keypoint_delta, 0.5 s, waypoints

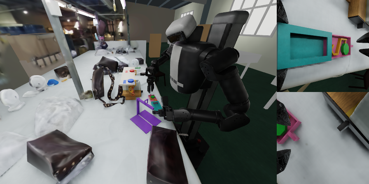R 137 614 1017, 4 99 -10, 61 5 79, 46. L 182 653 740, -12 58 81, 99 0 15, 79. Camera 662, 0 52 86, 100 1 0

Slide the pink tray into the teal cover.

R491517550494477454534471378 L501501500489498500508497502
